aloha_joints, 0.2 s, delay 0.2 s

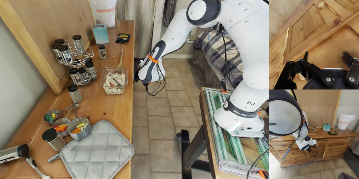R joints -44 56 19 -115 9 198 -15, 600 -278 -194, 49 -8 -87, 46 87 17, 88. Camera 387 509 507, 17 -71 -69, -97 -24 0
[-0.763, 0.981, 0.323, -2.014, 0.152, 3.453, -0.264, 1.00]

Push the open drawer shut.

[-0.701, 0.885, 0.247, -2.109, 0.209, 3.428, -0.262, 1.00]
